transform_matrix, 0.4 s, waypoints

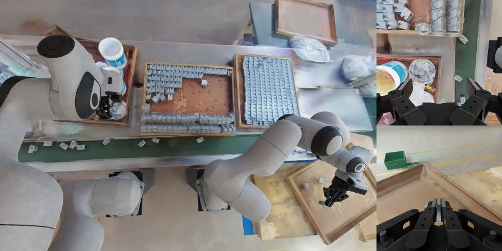R -130 -847 65, -82 25 -52, 29 96 0, 6. L 331 229 315, 0 0 -100, -100 -1 0, 85. Camera 82 0 960, 24 -11 -96, -3 -99 10
right matrix: -0.496 0.293 -0.817 -0.130 0.154 0.956 0.249 -0.847 0.854 -0.002 -0.520 0.065; gripper: 0.006
left matrix: 0.006 -1.000 -0.003 0.331 -1.000 -0.006 0.000 0.229 0.000 0.003 -1.000 0.315; gripper: 0.085

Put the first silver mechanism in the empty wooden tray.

right matrix: -0.478 0.277 -0.833 -0.134 0.140 0.961 0.239 -0.853 0.867 -0.003 -0.499 0.042; gripper: 0.000
